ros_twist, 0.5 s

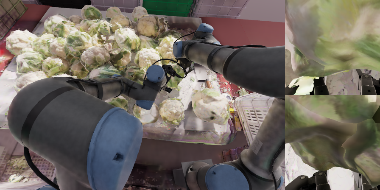R 611 -328 54, -17 24 -95, 82 57 0, 40. L 511 -202 50, 32 -32 -89, -73 -69 -1, 44. Camera 76 5 760, 48 -9 -87, -10 -99 4

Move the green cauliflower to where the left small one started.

right_twist: {linear: {x: 0.008, y: -0.010, z: -0.021}, angular: {x: 0.00, y: 0.00, z: 0.00}}
right_gripper: {position: 0.040}
left_twist: {linear: {x: -0.009, y: 0.010, z: -0.018}, angular: {x: 0.00, y: 0.00, z: 0.00}}
left_gripper: {position: 0.044}
